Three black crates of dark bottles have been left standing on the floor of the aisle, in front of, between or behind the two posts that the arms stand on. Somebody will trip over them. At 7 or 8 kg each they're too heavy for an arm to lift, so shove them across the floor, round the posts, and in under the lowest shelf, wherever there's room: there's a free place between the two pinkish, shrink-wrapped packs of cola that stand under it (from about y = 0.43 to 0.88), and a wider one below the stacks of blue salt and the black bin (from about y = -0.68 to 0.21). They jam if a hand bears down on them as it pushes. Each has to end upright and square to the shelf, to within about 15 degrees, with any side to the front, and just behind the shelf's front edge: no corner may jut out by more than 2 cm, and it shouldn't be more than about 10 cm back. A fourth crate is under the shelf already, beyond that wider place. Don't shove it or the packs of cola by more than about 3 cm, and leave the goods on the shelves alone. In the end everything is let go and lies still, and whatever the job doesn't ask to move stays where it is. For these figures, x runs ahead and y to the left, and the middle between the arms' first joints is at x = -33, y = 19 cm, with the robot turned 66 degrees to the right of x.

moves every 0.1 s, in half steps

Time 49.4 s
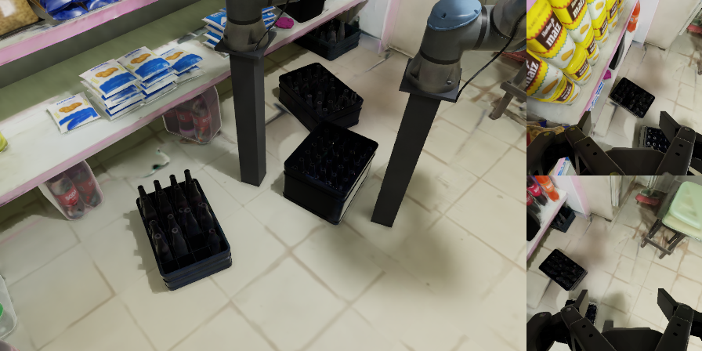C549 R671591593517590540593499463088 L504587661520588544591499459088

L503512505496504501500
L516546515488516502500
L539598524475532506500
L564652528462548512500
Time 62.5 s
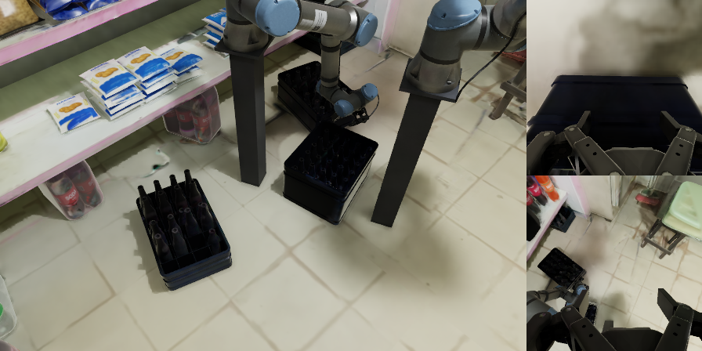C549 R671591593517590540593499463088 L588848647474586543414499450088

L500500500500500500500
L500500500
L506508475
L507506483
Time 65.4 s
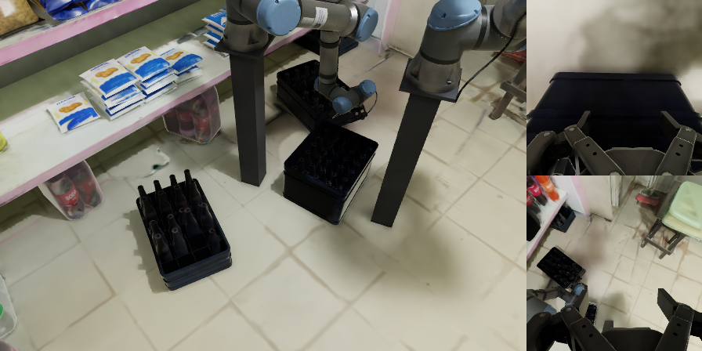C549 R671591593517590540593499463088 L586846650474586543414499449088

L500500500500500500500
L500500500
L514510476
L508506485
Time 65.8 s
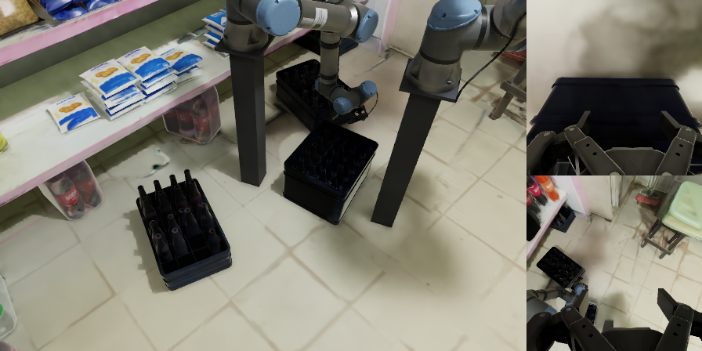C549 R671591593517590540593499463088 L587846649474587543414499449088

L509514495502500500500
L512520504
L517528505504500501500
L510518502
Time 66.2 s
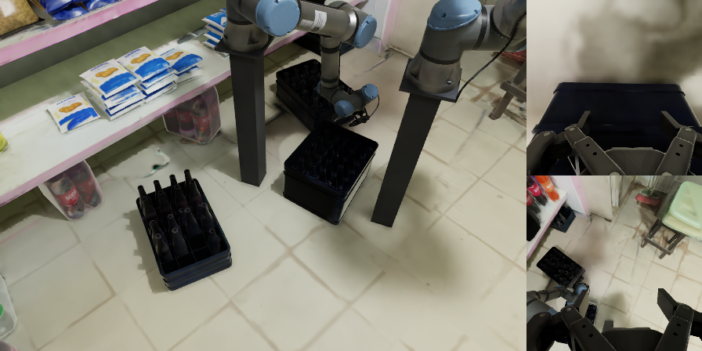C549 R671591593517590540593499463088 L589850649474586544414500449088

L503504507
L494494511
L495490517500498500500
L497488520
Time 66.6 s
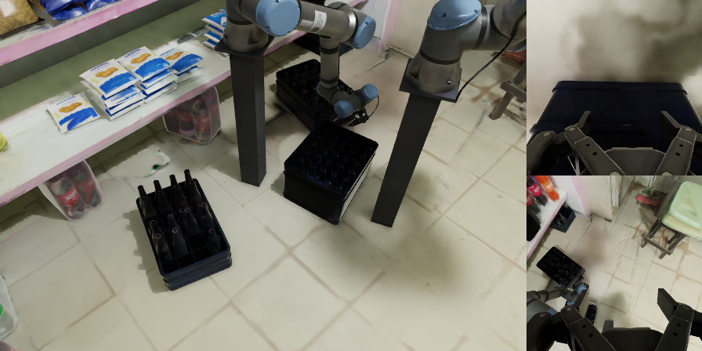C549 R671591593517590540593499463088 L588850651473586544414500449088

L497488520
L497490520
L499490518500498498500
L497490518
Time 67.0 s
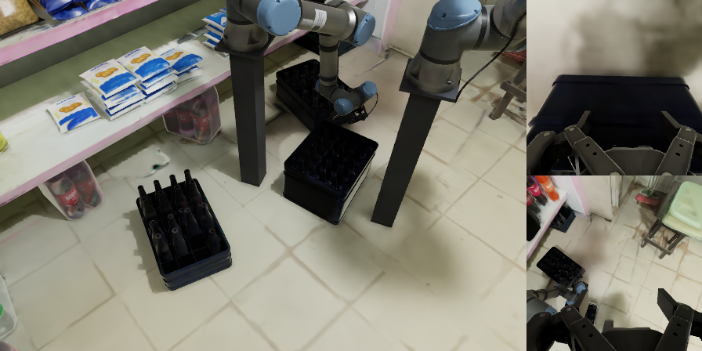C549 R671591593517590540593499463088 L587849653473586544414500448088

L498490516
L497488520
L500500500500500500500
L500500500
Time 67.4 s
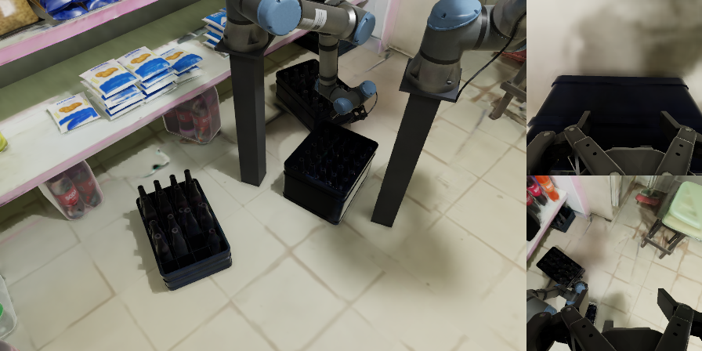C549 R671591593517590540593499463088 L587849653473586543414499448088

L505506491
L505502495
L503502494
hold
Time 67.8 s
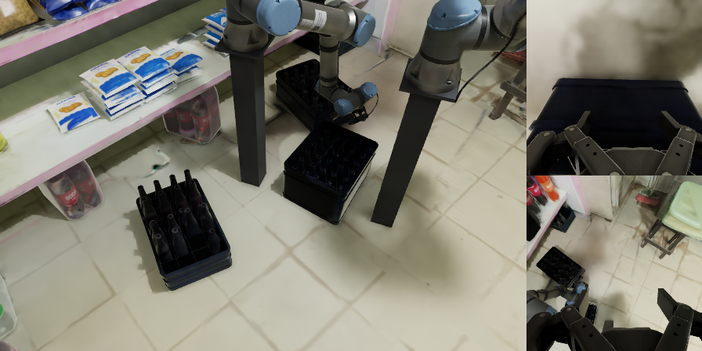C549 R671591593517590540593499463088 L587849652473586543414500448088

L497498506
L496494512502498500500
L493492517
L495488519
L495488521
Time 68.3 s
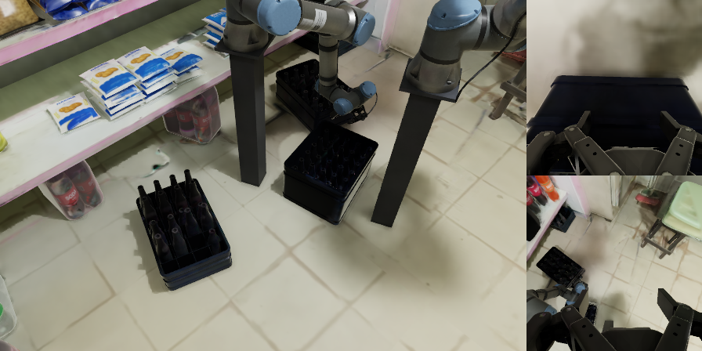C549 R671591593517590540593499463088 L586849653473586543414499448088

L494484525
L493484531504496501500
L500500500500500500500
L500500500
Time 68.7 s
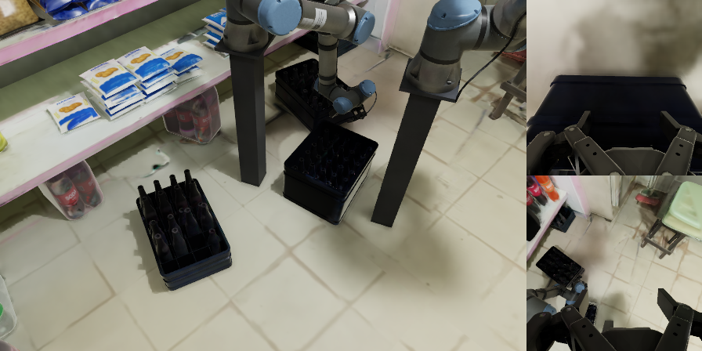C549 R671591593517590540593499463088 L586849654473586543415499448088

L509508479
L506504485
L503504492
hold
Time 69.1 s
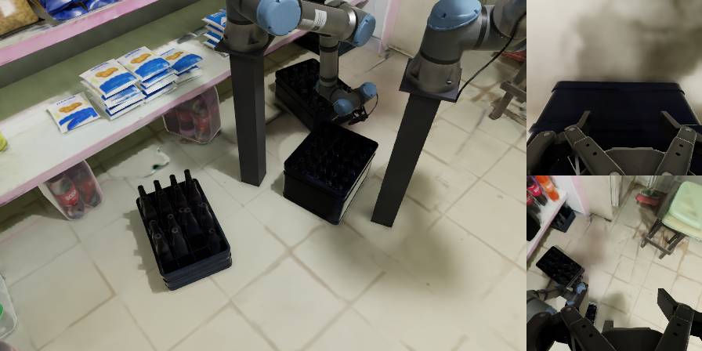C549 R671591593517590540593499463088 L587849652473586543414499448088

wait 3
L497498506502500500500
L494494511504498501500
L493492517
L493490517
